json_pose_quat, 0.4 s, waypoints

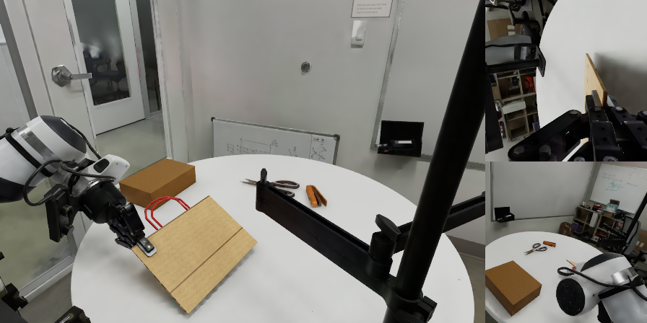R 403 -6 78, -8 -89 -46, 9 45 -89, 4. Camera 108 -379 473, 79 45 -42, 49 -87 0
{"arm": {"position": [0.403, -0.006, 0.078], "rotation": [0.009, -0.057, -0.851, 0.522], "gripper": 0.004}}

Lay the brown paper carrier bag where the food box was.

{"arm": {"position": [0.402, 0.001, 0.061], "rotation": [0.022, -0.034, -0.857, 0.515], "gripper": 0.034}}
